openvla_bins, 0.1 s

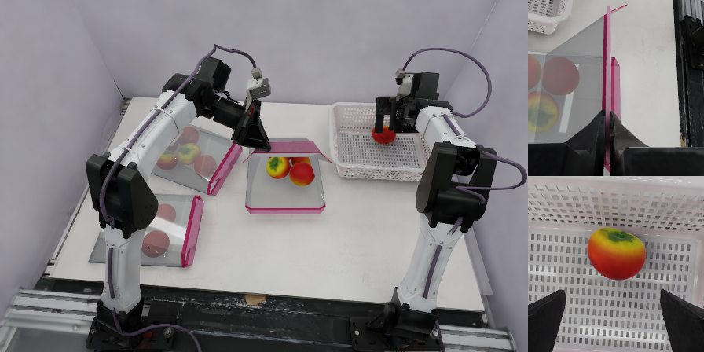R 387 -146 974, 3 -16 99, 100 0 -3, 89. L 9 -75 779, 91 35 23, -2 58 -81, 3. Camera 838, -3 -57 -82

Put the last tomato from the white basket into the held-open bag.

128 128 132 128 128 128 248 128 128 128 128 128 128 0
